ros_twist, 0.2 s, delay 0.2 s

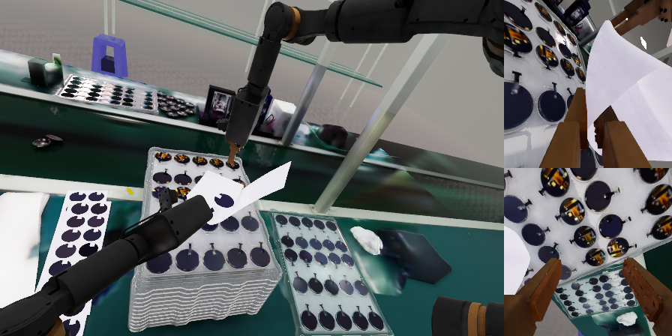R 614 -358 287, -1 0 -100, 66 -75 -1, 45. L 527 -232 235, 41 -89 -21, -42 -39 82, 3. Base. Head -40 41. Camera 261 -26 577, 55 -64 -54, -57 -76 31

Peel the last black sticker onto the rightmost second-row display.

right_twist: {linear: {x: -0.184, y: 0.125, z: 0.009}, angular: {x: 0.08, y: 0.07, z: -0.29}}
right_gripper: {position: 0.044}
left_twist: {linear: {x: 0.000, y: 0.000, z: 0.000}, angular: {x: 0.00, y: 0.00, z: 0.00}}
left_gripper: {position: 0.000}
cmd_vel: {linear: {x: 0.001, y: 0.000}, angular: {z: 0.00}}
head: {pan: 0.00, tilt: 0.00}
